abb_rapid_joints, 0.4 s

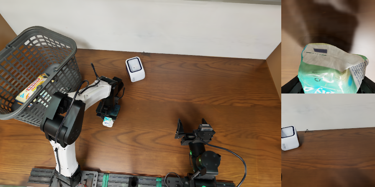R joints 0 1 1 -4 -6 5, 241 -229 185, 99 11 -7, 10 -99 -8, 98. L joints -21 116 77 -67 1 -11, 279 142 38, -25 8 -96, -16 -99 -4, 50. Camera 1 -30 847, 48 2 -88, 7 -100 1
T_ROB_R: MoveAbsJ [-0.5,1.5,1.1,-3.9,-6.4,4.8], vmax, fine, tool0;
T_ROB_R: g_MoveTo 98.2;
T_ROB_L: MoveAbsJ [-20.9,115.6,77.2,-66.7,1.5,-11.2], vmax, fine, tool0;
T_ROB_L: g_MoveTo 50.0;

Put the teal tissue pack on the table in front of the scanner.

T_ROB_L: MoveAbsJ [-21.0,116.3,75.8,-64.4,1.0,-10.6], vmax, fine, tool0;
T_ROB_L: g_MoveTo 39.5;
